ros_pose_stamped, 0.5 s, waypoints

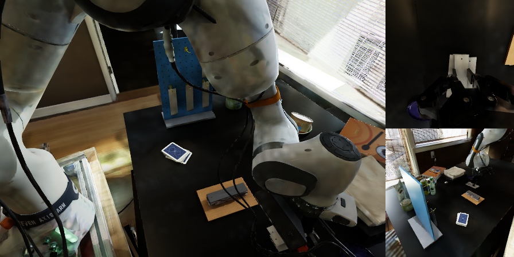R 502 -306 20, -1 0 -100, 17 98 0, 31. Camera 160 -400 626, 37 66 -65, 86 -51 -2
pose: {position: {x: 0.5023, y: -0.3062, z: 0.0199}, orientation: {x: -0.087, y: -0.996, z: 0.001, w: 0.004}}
gripper: {position: 0.0310}

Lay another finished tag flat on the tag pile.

pose: {position: {x: 0.5021, y: -0.3051, z: 0.0220}, orientation: {x: -0.088, y: -0.996, z: -0.001, w: 0.003}}
gripper: {position: 0.0001}
